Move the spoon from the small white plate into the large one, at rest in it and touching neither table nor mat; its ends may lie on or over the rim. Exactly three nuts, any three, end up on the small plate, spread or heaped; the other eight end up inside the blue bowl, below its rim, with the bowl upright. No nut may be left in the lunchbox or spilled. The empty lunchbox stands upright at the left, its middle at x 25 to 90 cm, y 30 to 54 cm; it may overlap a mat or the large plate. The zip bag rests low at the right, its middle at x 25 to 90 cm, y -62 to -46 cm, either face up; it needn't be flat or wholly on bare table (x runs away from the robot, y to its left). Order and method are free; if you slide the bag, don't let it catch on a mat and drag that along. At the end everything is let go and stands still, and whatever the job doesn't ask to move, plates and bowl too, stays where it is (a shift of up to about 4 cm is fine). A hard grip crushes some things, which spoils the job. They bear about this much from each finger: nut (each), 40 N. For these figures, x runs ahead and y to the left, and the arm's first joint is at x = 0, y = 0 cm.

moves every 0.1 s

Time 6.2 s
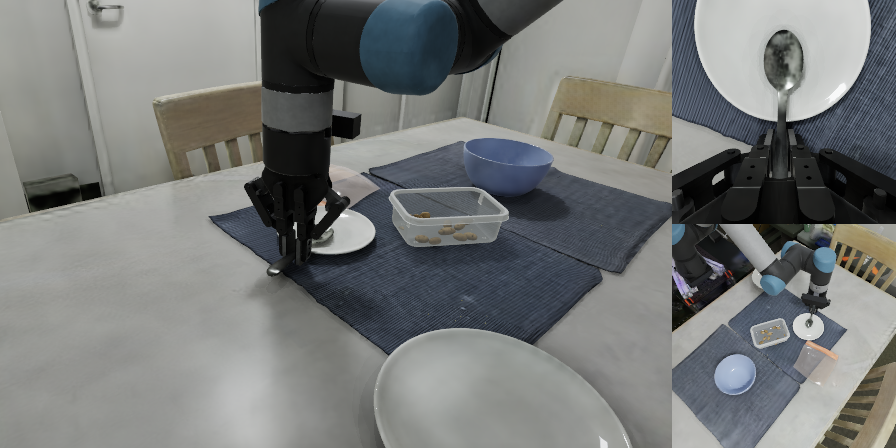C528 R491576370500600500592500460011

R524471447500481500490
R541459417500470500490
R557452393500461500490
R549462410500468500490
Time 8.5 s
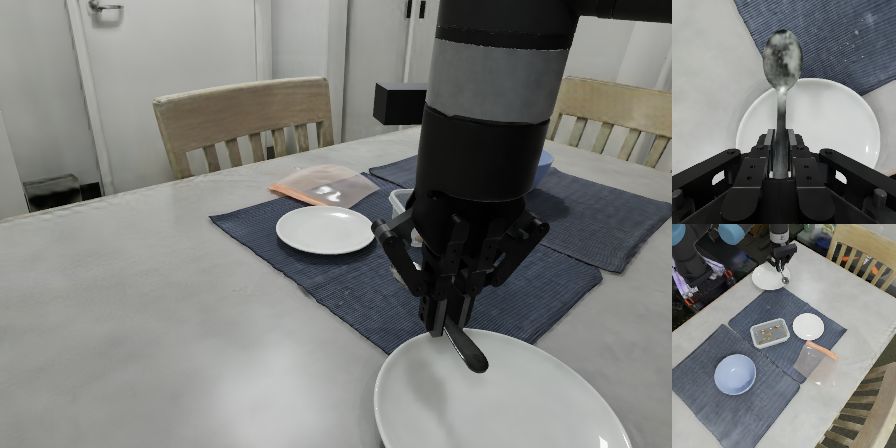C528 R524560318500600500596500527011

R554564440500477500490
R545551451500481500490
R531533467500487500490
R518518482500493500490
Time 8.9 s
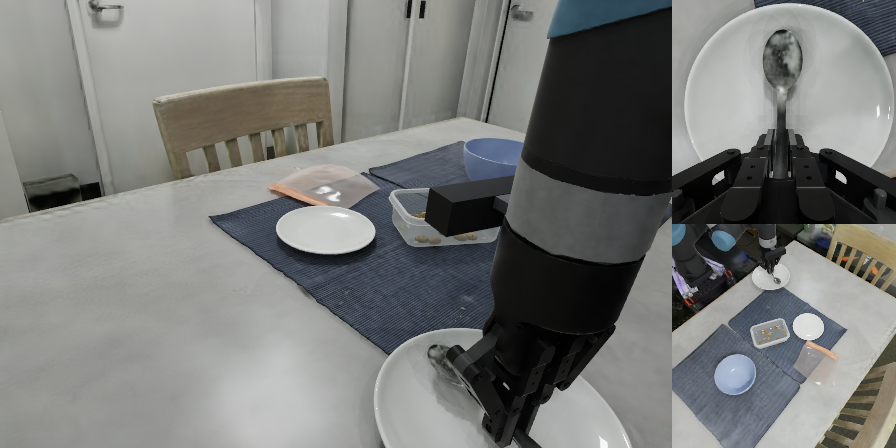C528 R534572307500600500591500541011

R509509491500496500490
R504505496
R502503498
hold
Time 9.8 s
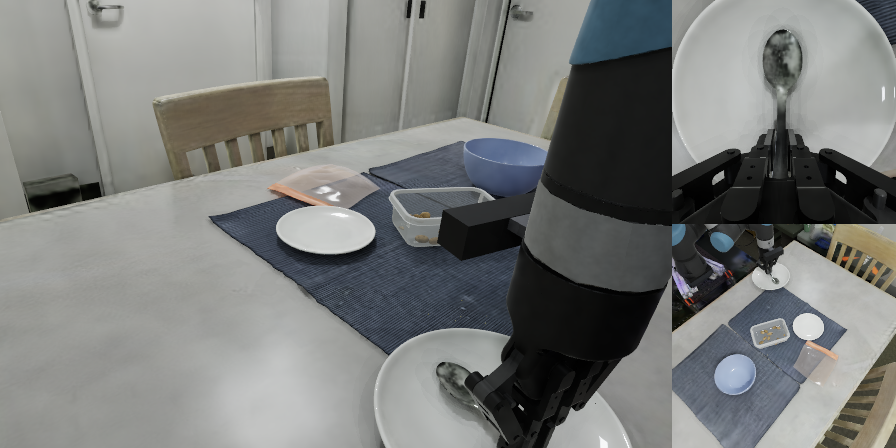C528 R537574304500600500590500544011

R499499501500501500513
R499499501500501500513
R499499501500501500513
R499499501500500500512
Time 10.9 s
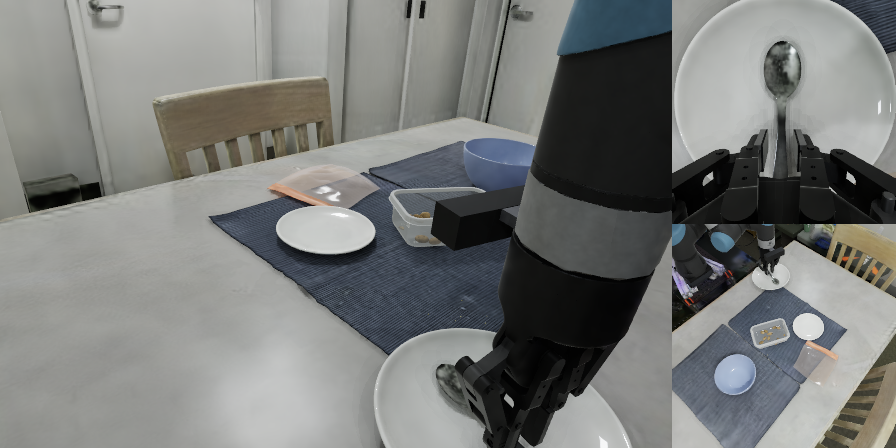C528 R535573308500600500590500543024

R466450621500504500500
R472455607500504500500
R480440634500504500500
R489454601499503500500
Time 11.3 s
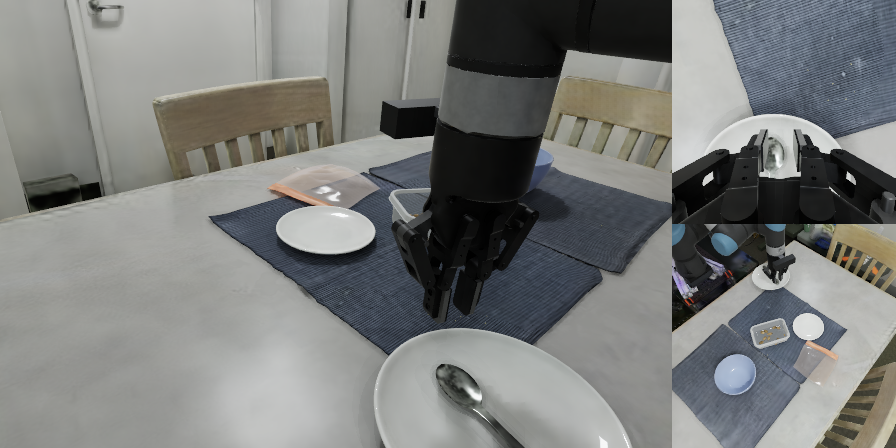C528 R527562335500600501591500541024

R500441622499504500500
R503454592499503500500
R513443608500504500500
R522440608500504500500
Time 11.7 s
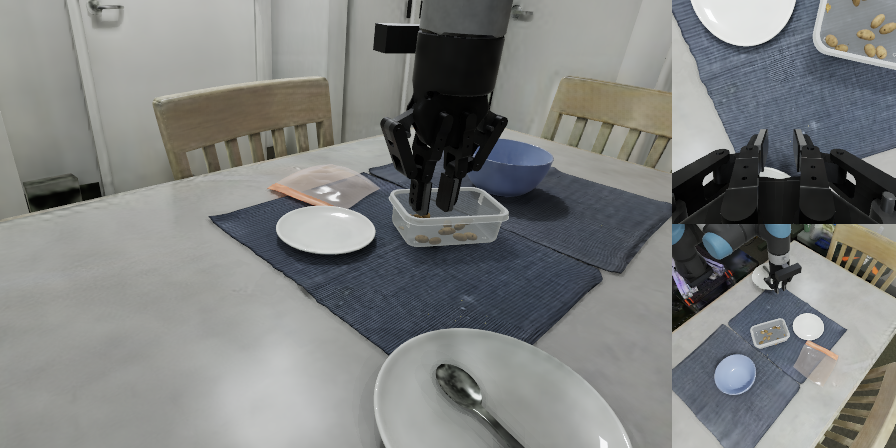C528 R528549360500600500593500538024

R524446595500503500500
R520460569
R514476542
R508488522
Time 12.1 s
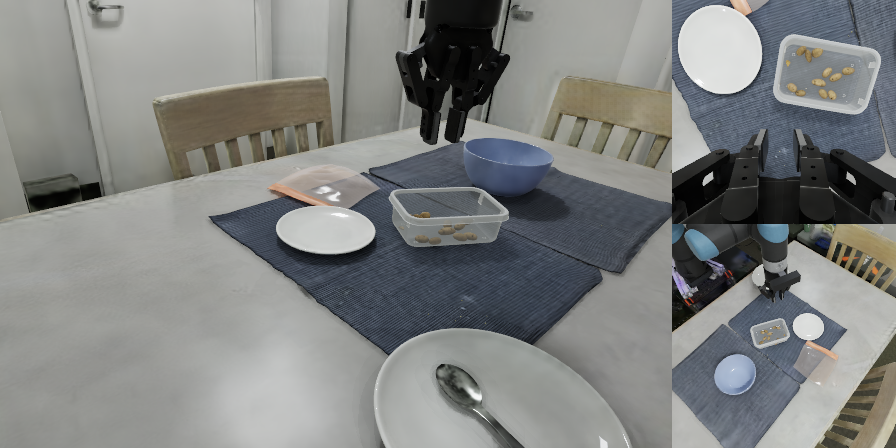C528 R532538379500600500593500536024

R504495510
R502499505
R500501502
hold
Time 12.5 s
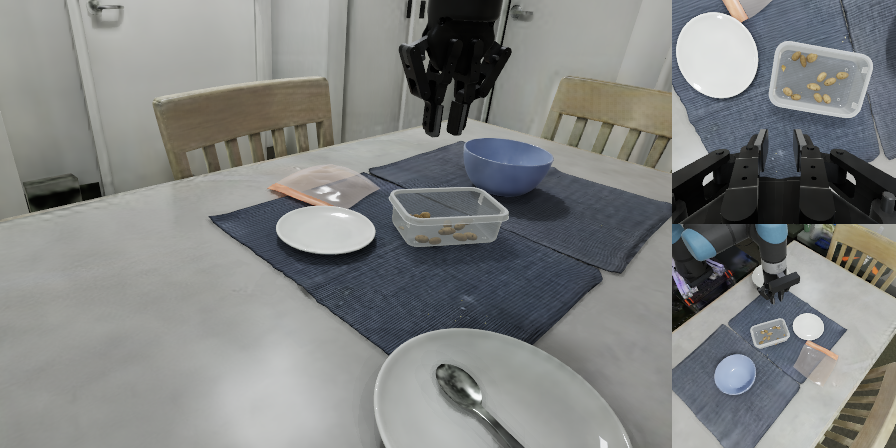C528 R533537381500600500593500536024

hold
hold
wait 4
R502503504500498500500
R507512517500494500500
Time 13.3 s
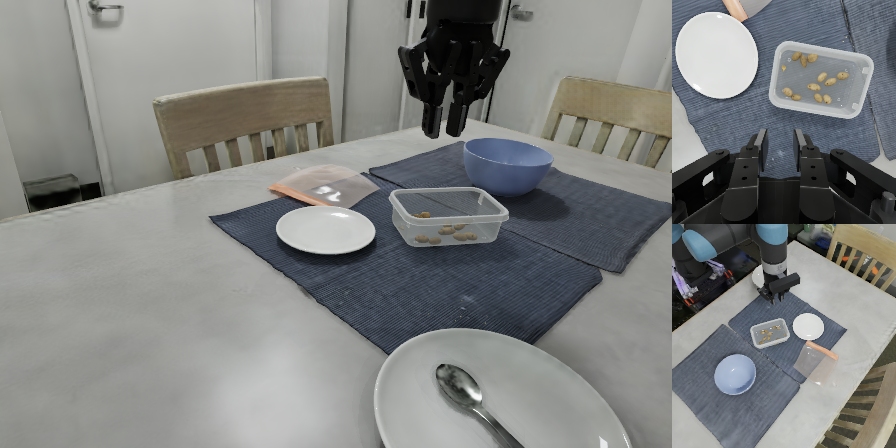C528 R533537381500600500593500536024

R515524534500488500500
R524536550500482500500
R531544559500478500500
R534545560500478500500
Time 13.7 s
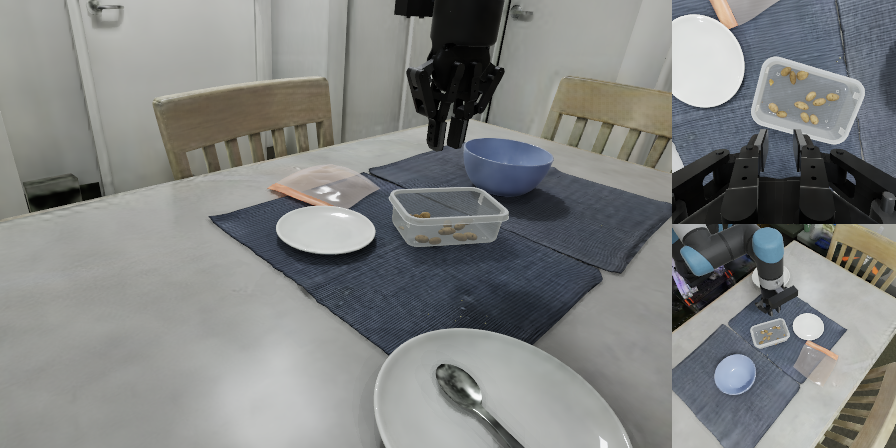C528 R538545391500600500588500548024

R530538550500481500500
R522526535500487500500
R514516522500492500500
R508508512500496500500
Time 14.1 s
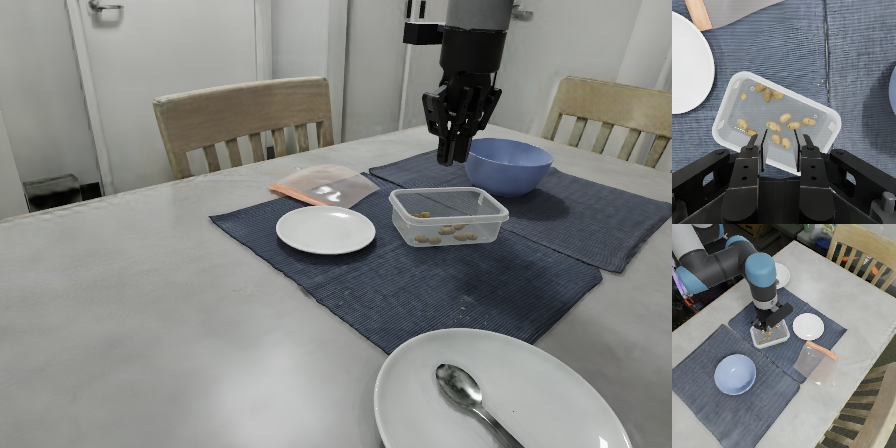C528 R543552401500600500581500559024

R505504506
R503501504
R502500502
R501500502
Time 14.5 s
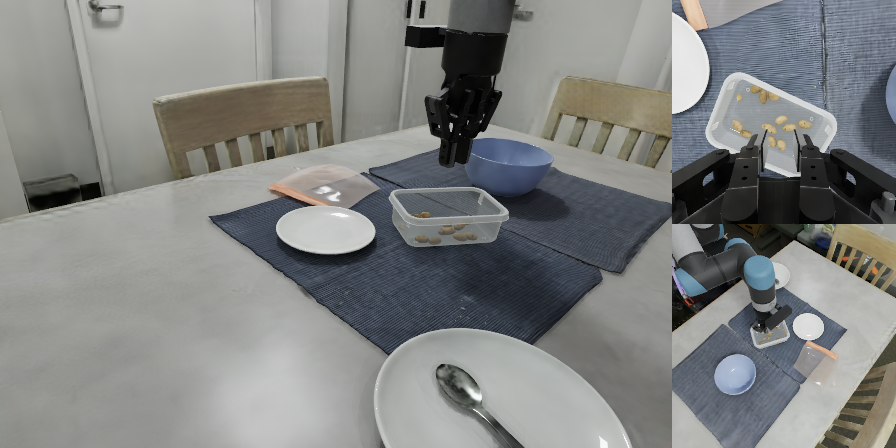C528 R544553402500600500580500560024

hold
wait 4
R499515500
R498548501
R498580499
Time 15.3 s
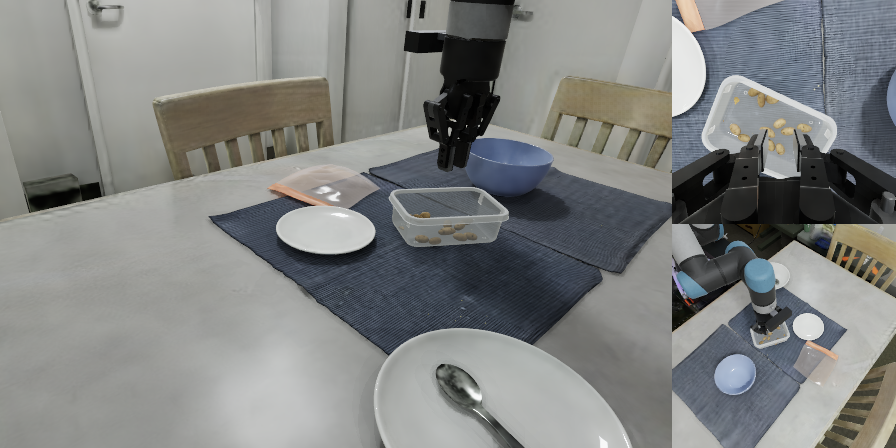C528 R544557403500600500580500560024

R499588497
R500571495
R501548495
R501527495
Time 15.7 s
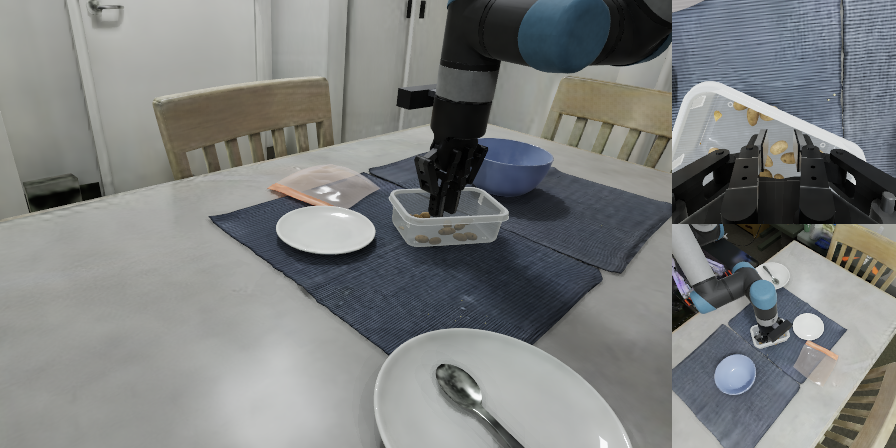C528 R544573403500600500580500560024

R501514496
R500507496
R500504496
R500502497
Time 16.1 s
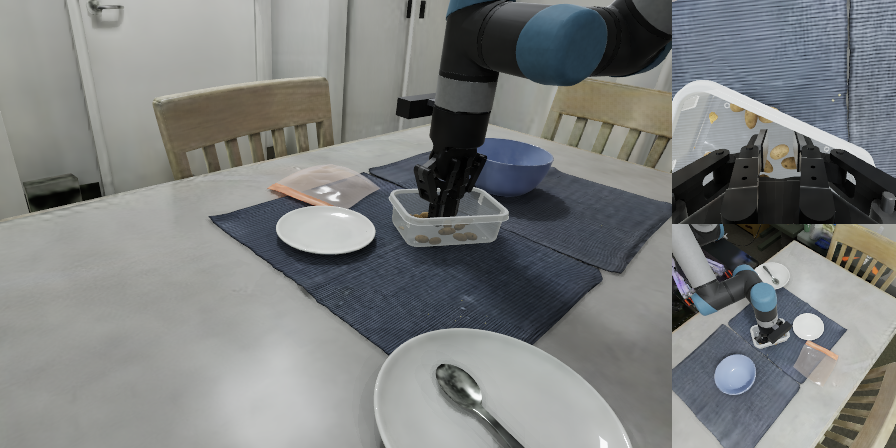C528 R544576402500600500580500560024

R500501498
hold
hold
hold
R500499500500500500476
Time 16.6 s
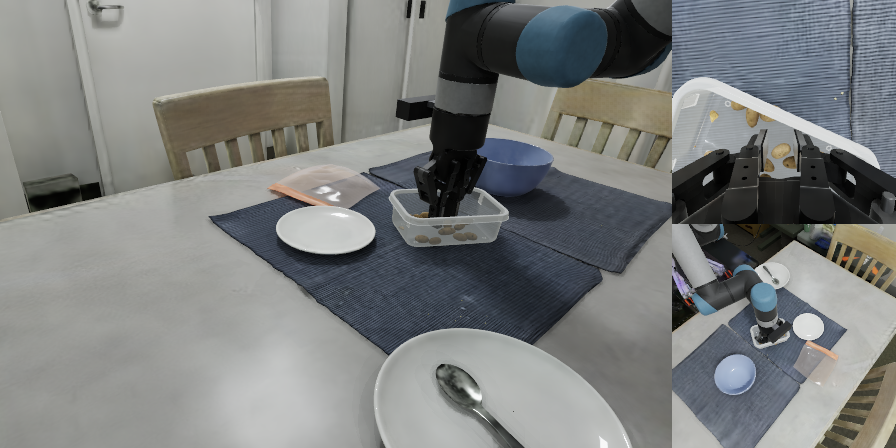C528 R544577402500600500580500560024

R500499500500500500476
R500499500500500500476
hold
R500499500500500500485
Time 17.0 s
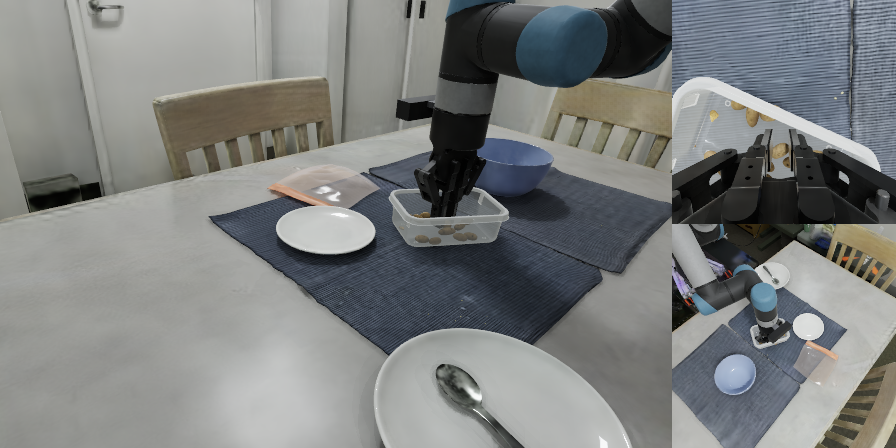C528 R544577402500600500580500560015

R500499500500500500485
R500499500500500500485
hold
R497486501
R490455500
R483424497
R482416496
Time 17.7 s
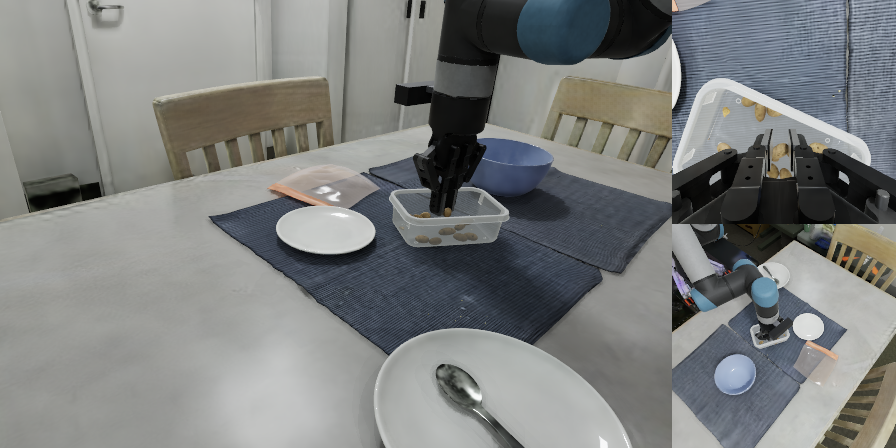C528 R542569401501600499580500560015

R486431496
R491452497
R495472499
R497485500
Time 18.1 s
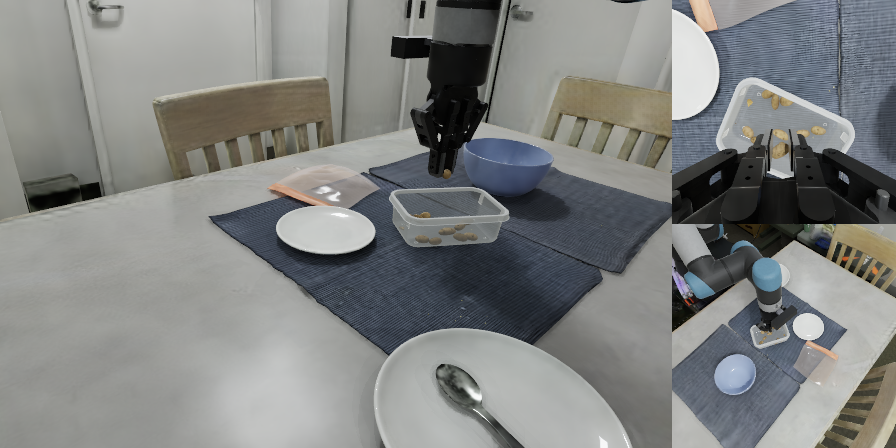C528 R540556400501600499580500560015

R498492501
R498495502
R499497502
R499498502
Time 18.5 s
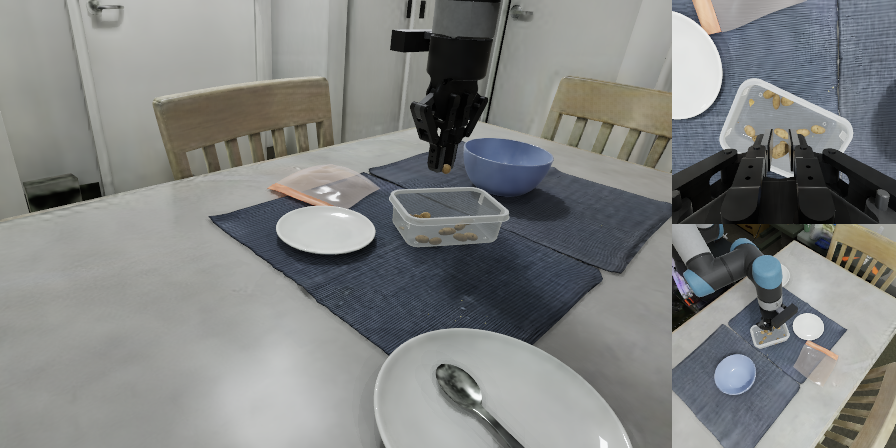C528 R539554400501600499580500560015

hold
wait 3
R494504499500501500490
R479510497500504500490
R456519494500509500490
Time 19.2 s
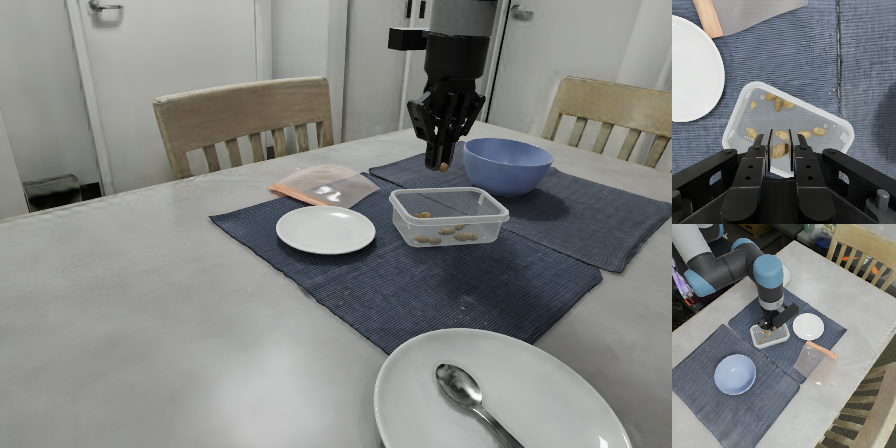C528 R537554400500600500581500559015

R432531488500514500490
R411542480500518500490
R399551472500521500490
R396554465500521500490
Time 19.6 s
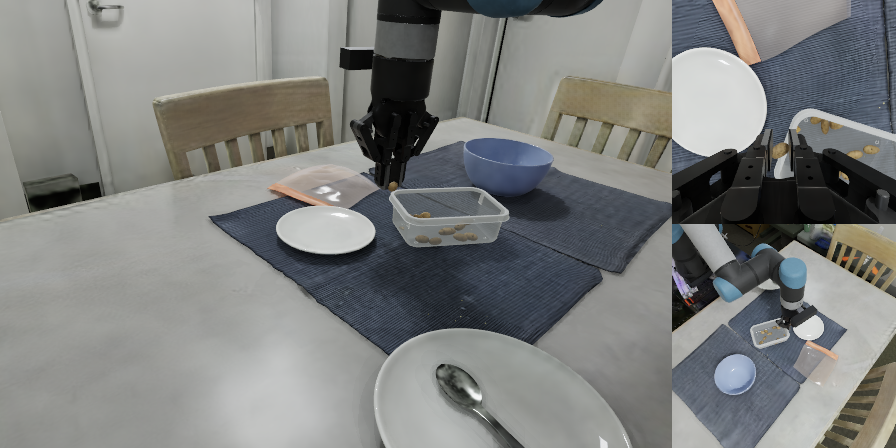C528 R518562396500600500588500547015

R406553462500519500490
R426544467500515500490
R451532476499510500490
R471521485499506500490
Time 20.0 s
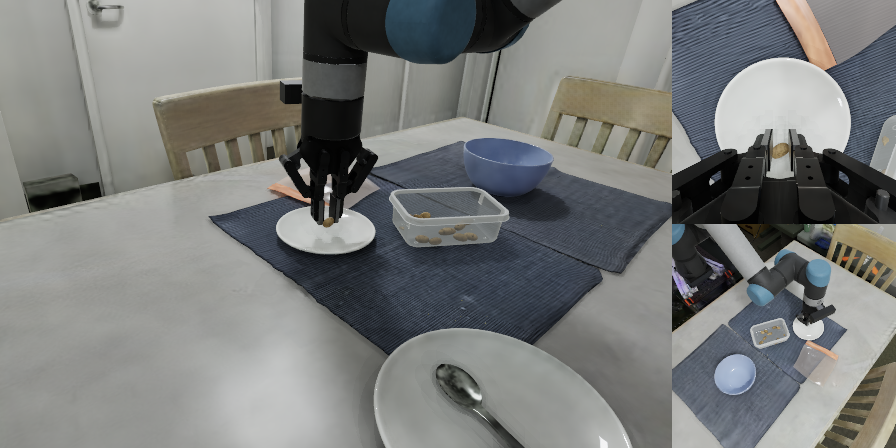C528 R500571389500600501594500535015

R485513491499503500490
R493508495
R497506497
R499505498
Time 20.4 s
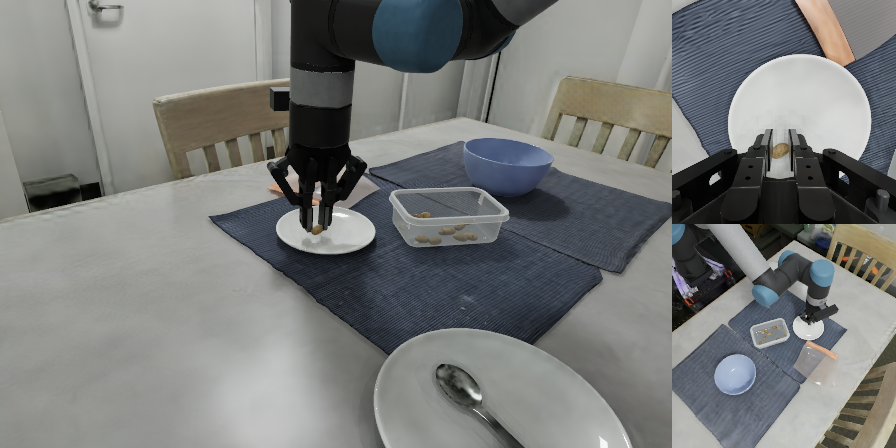C528 R496574387500600500594500533015

R500505499
R501504499
R501502500
hold
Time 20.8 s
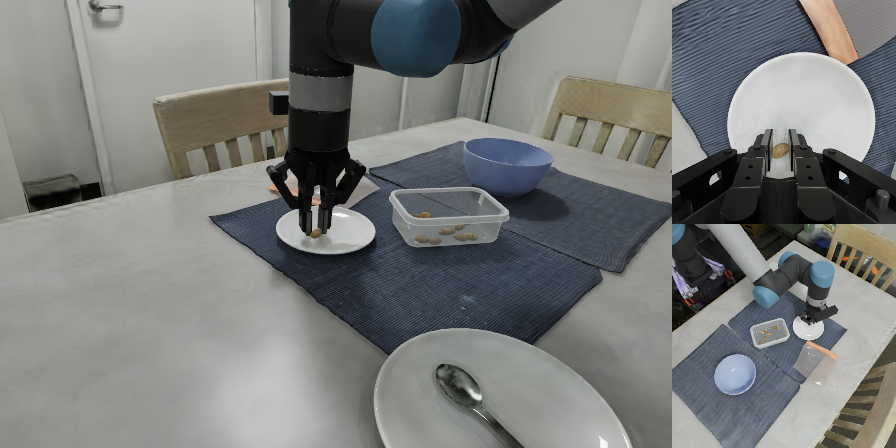C528 R496575387500600500594500533015

hold
hold
hold
R501499500500500500514
R501499500500500500509
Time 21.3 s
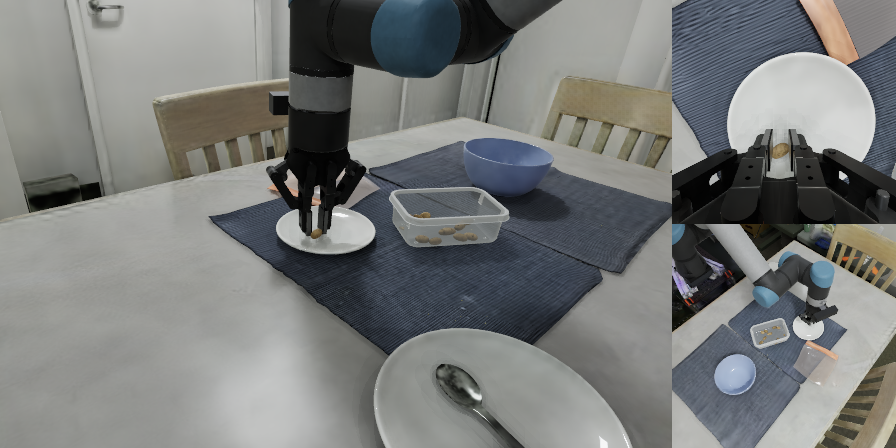C528 R496575387500600500594500533015

R501499500500500500509
R500499500500500500509
R500499500500500500509
hold
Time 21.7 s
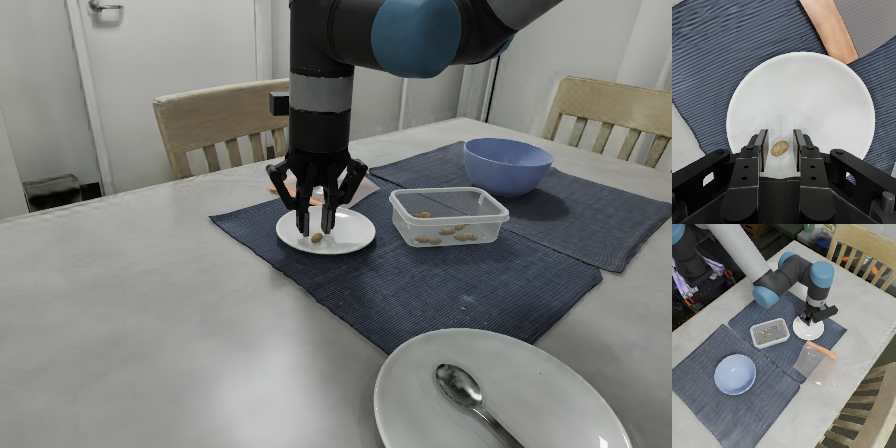C528 R496575387500600500594500533024

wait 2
R511492506500506500500
R541475520500519500500
R583453534500538500500
R623435541500555500500
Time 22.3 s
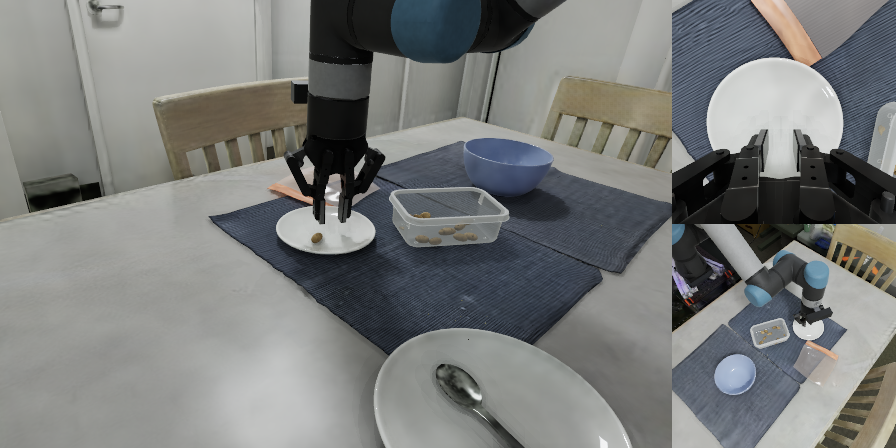C528 R505570391500600500598500519024

R608444533500548500500
R622442526500554500500
R619447516500553500500
R593461509500541500500
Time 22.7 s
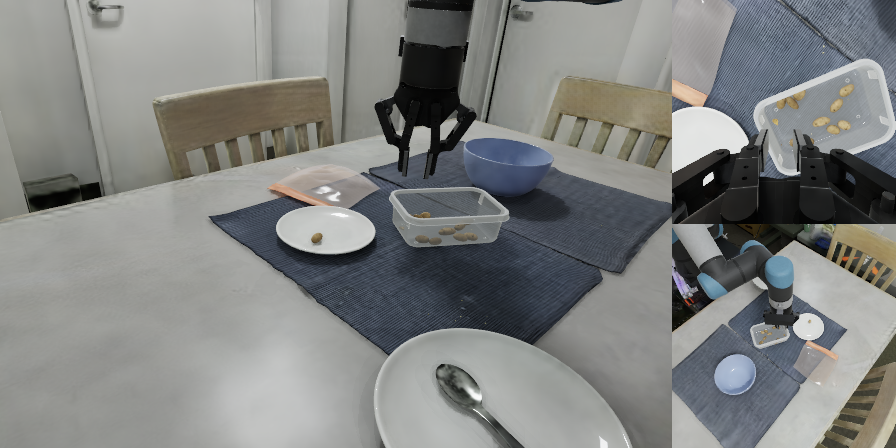C528 R534555399500600500597500475024

R576469504500534500500
R548481501500522500500
R529489499500513500500
R515495499500507500500
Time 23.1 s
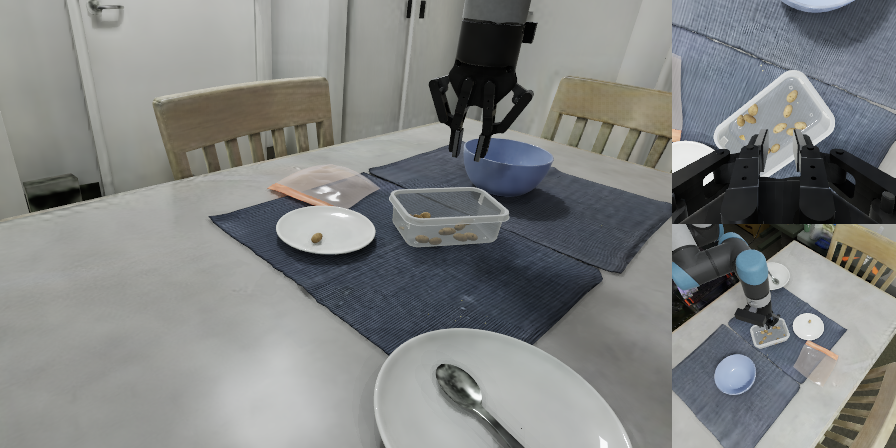C528 R548550400500600500589500455024

R507498499500504500500
R503499499
hold
hold
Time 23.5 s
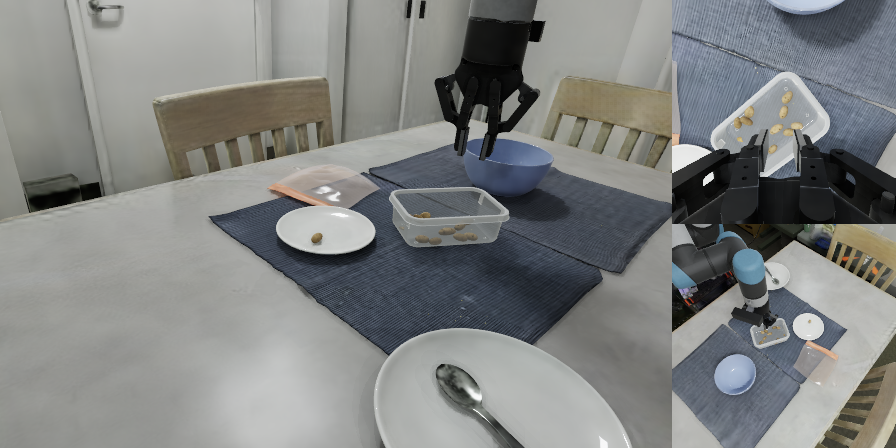C528 R549549400500600500588500452024

hold
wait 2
R499518502
R500556504
R501593502
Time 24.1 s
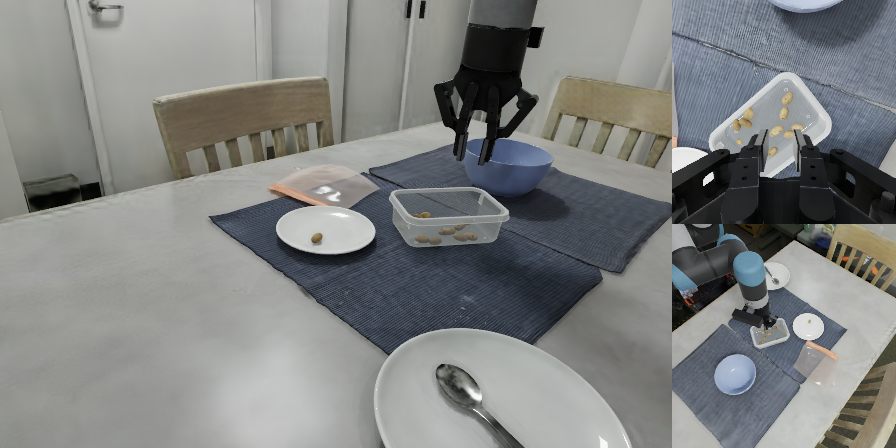C528 R549551400500600500588500452024

R503602500
R503583498
R503556497
R502532497
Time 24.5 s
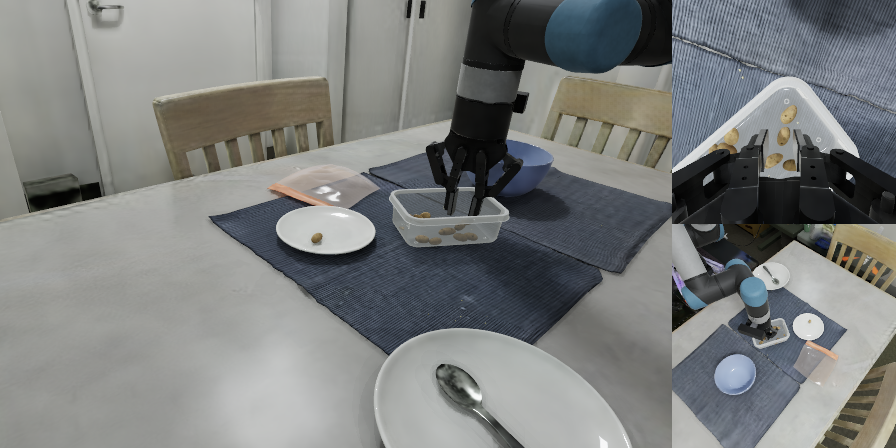C528 R550572400500600500588501452024

R501517498
R500508499
hold
R500498501
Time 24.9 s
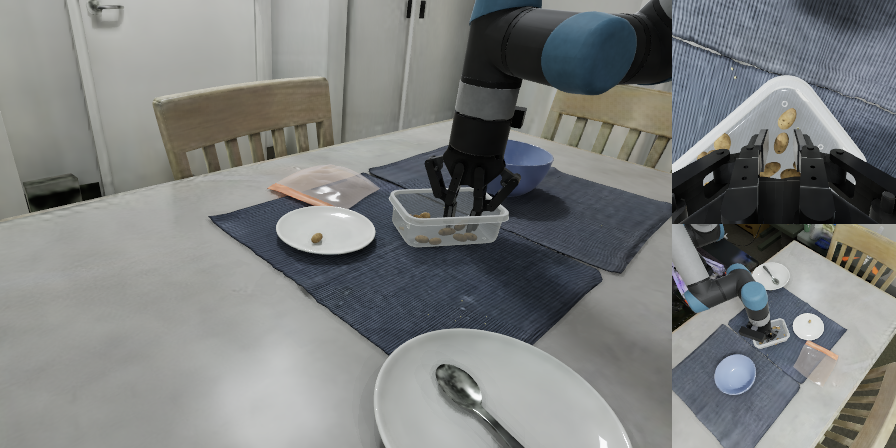C528 R550577400499600500588501452024

R500496500
R500496500
R500496500
R500496500
R500495500
R500495500
R500495500
R500495500
R500495500499500499476
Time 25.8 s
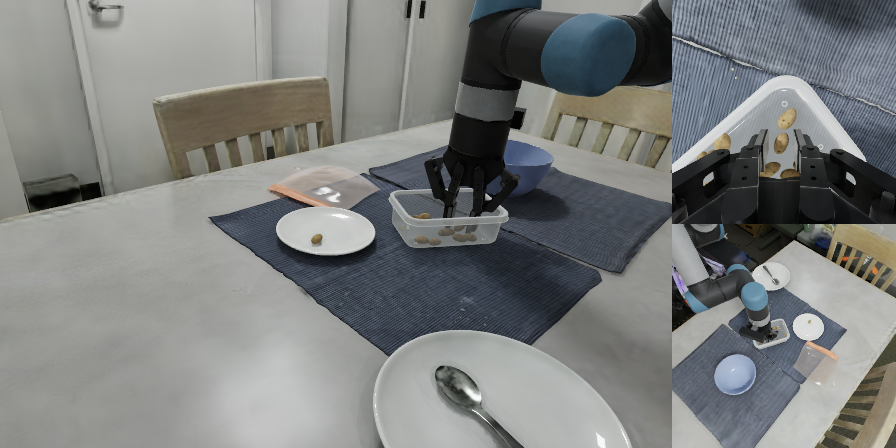C528 R550578400499600500588501452024

R500495500499500499476
R500495499499500499476
R500495500
R501492498500500500484
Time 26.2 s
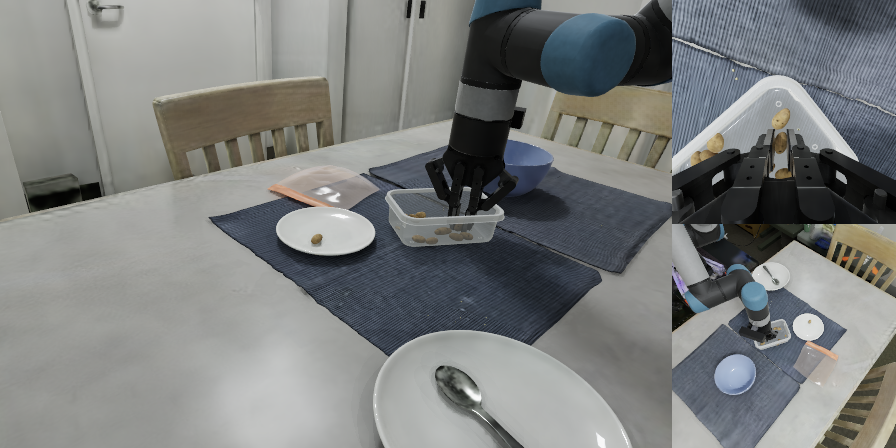C528 R550578400499600501588501452011

R500500500500500500489
R500500500500500500489
R500499500500500500489
R500498499
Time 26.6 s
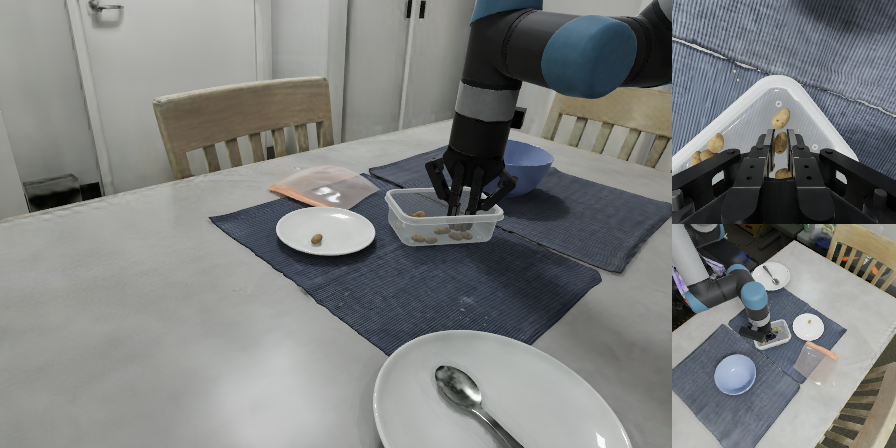C528 R550578400499600502588502452011

R501497498
R501496498
R501495498
R501494498
R501493498
R501492498
R501492498
R496478499
R488445501
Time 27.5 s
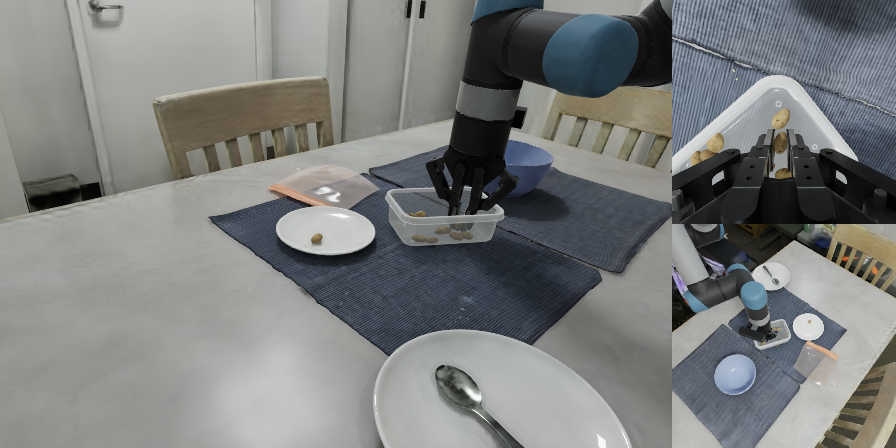C528 R550577400499600501588501452011

R480412500498500499490
R478401499
R482416499
R487438498
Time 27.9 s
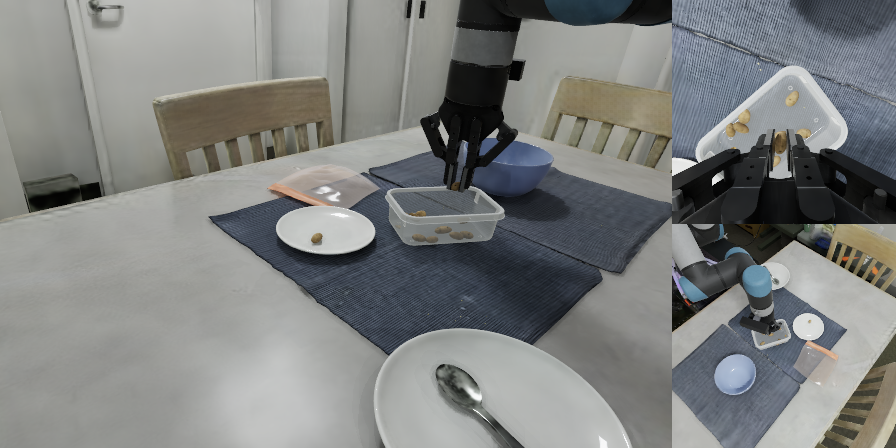C528 R546560400500600500588500452011

R492459499
R495473499
R497480500
R498484500
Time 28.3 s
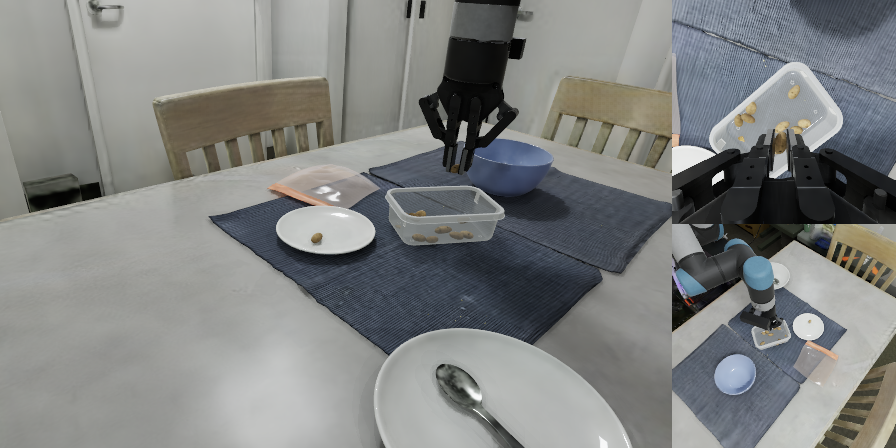C528 R545554399500600499588499452011

R499486501
R499490501
R500495500
R500499500
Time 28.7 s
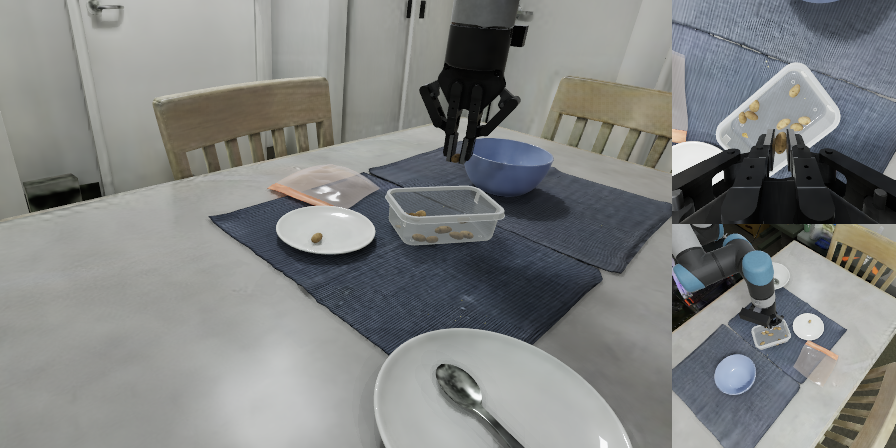C528 R544551400500600500588500452011

hold
R500503500
R500504500
R500503500
R500503500
R500504499
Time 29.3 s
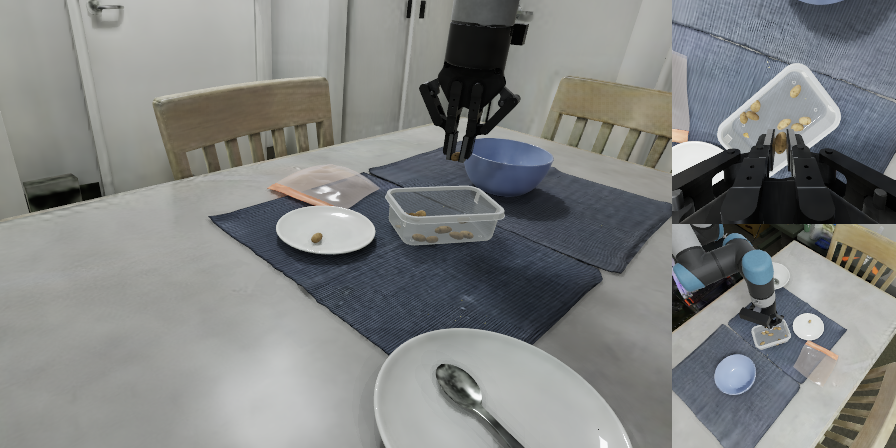C528 R544550400500600500588500452011

R501503499
R501503499
R501502499
hold
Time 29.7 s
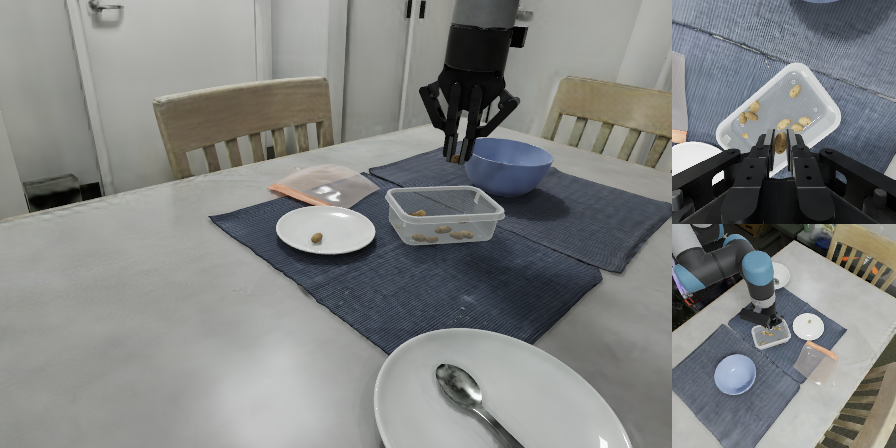C528 R544551400500600500588500452011

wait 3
R490503502500496500490
R463514505500484500490
R426529506500469500490
R389547502500454500490
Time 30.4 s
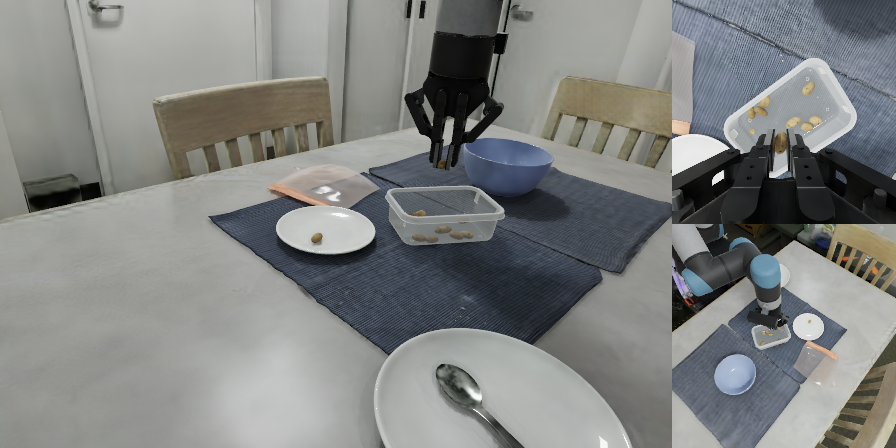C528 R537555400500600500593500463011

R402541501500460500490
R388551492501454500490
R389555484501455500490
R402550481501460501490
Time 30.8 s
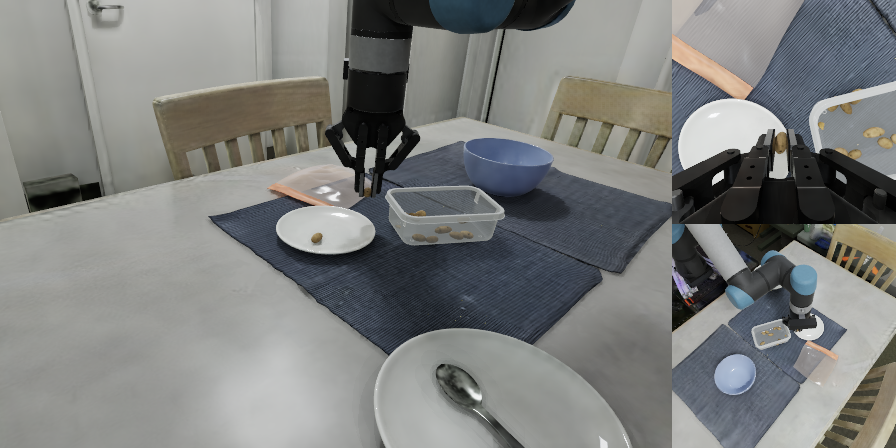C528 R511567399501600500600499499011

R428537484501471501490
R454523489500482501490
R475512494500490500490
R486505498500495500490
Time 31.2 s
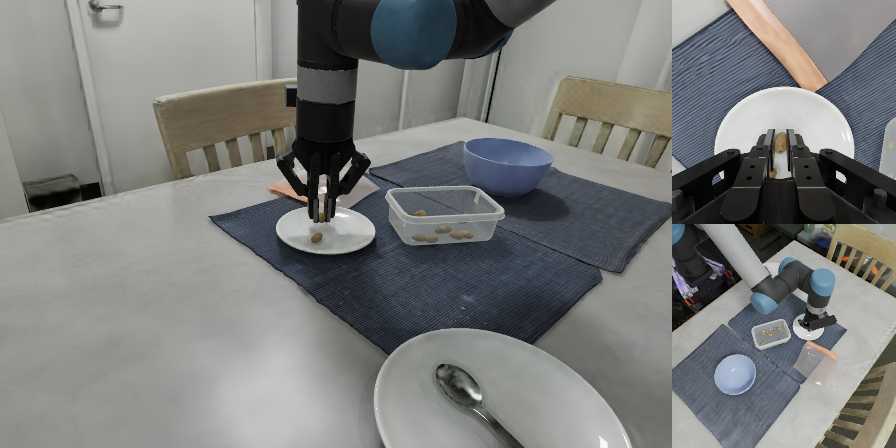C528 R498574396500600500598500518011

R493501499
R496500500
R497499500
hold
